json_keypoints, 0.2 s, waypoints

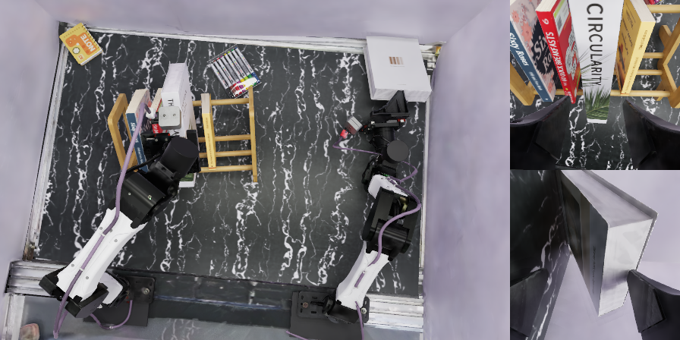R 595 -426 66, 99 14 -6, 6 0 100, 89. L 365 128 272, 67 10 -74, 13 -99 -1, 61. Camera 212 -69 1231, 13 1 -99, 8 -100 0
{"right": {"points": [476.2, -442.2, 73.4, 591.6, -425.7, 11.8, 598.2, -426.2, 120.9]}, "left": {"points": [284.6, 117.0, 360.8, 370.1, 88.4, 271.9, 359.6, 168.5, 272.7]}}

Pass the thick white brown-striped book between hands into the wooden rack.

{"right": {"points": [473.5, -435.4, 89.8, 592.4, -417.4, 34.0, 592.1, -418.9, 146.7]}, "left": {"points": [285.4, 117.5, 361.5, 370.5, 88.9, 272.2, 360.2, 168.8, 273.1]}}
